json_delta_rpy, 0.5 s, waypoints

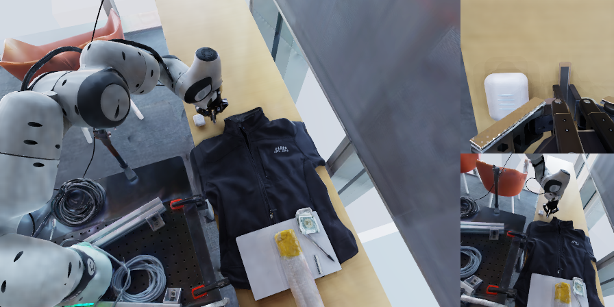R 472 503 13, -1 -1 -100, 100 1 -1, 10. Camera 370 -139 1020, 11 41 -90, 96 -26 0

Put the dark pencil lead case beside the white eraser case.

{"arm": {"position": {"x": 0.5, "y": 1.9, "z": 0.0}, "rotation": {"roll": 0.3, "pitch": -0.4, "yaw": 0.2}, "grip": 0.00}}
